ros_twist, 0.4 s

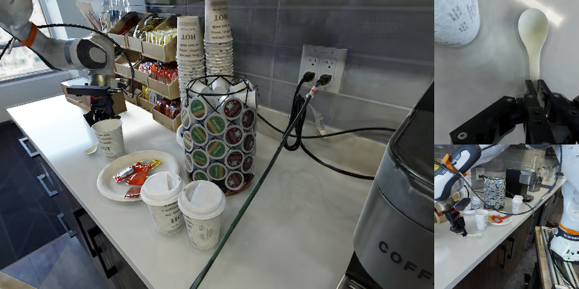R 562 93 17, -39 -9 -92, -24 97 1, 10. Camera 2 -615 456, 78 35 -52, 40 -92 -3

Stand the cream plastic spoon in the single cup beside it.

twist: {linear: {x: -0.017, y: 0.000, z: 0.112}, angular: {x: 0.01, y: -0.02, z: 0.01}}
gripper: {position: 0.000}
